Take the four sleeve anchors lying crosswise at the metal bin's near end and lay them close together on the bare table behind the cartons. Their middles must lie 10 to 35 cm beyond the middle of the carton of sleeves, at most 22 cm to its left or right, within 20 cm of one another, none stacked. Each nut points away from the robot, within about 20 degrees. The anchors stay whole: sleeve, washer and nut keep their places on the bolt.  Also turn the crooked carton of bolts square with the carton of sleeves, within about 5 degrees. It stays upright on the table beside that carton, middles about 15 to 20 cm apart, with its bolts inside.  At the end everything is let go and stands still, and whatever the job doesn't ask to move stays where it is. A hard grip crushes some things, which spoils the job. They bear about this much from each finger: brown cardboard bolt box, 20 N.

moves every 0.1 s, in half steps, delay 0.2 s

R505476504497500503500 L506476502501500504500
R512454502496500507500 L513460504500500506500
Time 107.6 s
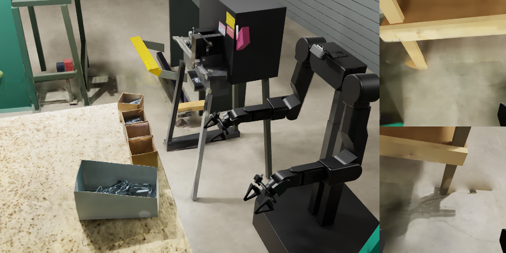C535 R522833712417553483470484594100e633810754 L563831578423551462466517593099e677809612

R517412507491498514500 L523420505500502515500
R527398513489498515500 L535402503498502518500
R529384520490500518500 L539388496496500520500
R529378515488498519500 L536382499498502520500
R529374513487498521500 L535378503497502522500
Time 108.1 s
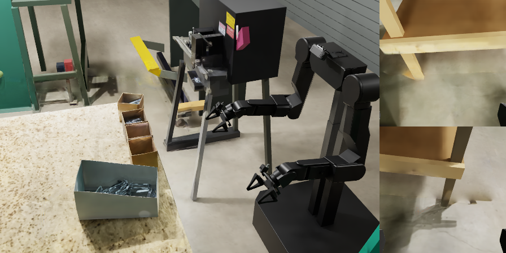C535 R525814714413544479471488595100e636809757 L567814581417543465467513594099e681809612

R530378518490500520500 L538380499497500522500
R533378515490498520500 L539384504498502520500
R531378514490498520500 L537382501495502522500
R532378519490500520500 L537380501497502522500
R531378516487498521500 L539382502498500520500
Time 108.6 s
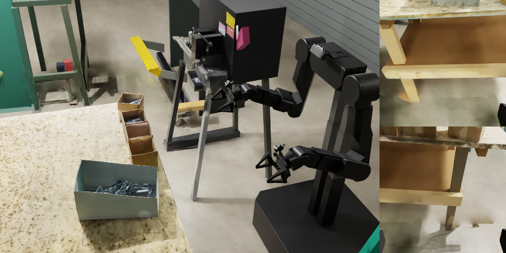C535 R532785718408528474471493595100e638809760 L573785583409526468469507595099e685808609

R529372515487498521500 L535376501497500522500
R526370517489500522500 L535376503497502524500
R522374509490500524500 L528382498495500523500
R520394509491500520500 L525400500496500518500
R513442504494498511500 L515442499497500510500
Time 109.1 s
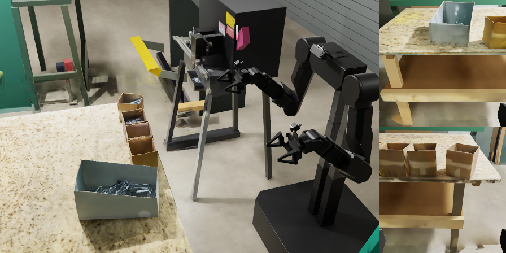C535 R538758722405512471471499596100e635808762 L581759585405512471471501596099e684807606

R506470502498500506500 L508470494496498507500
R503492499 L504496493
R501492498 L504498493
R501490498 L504500493
R501492498 L504500495
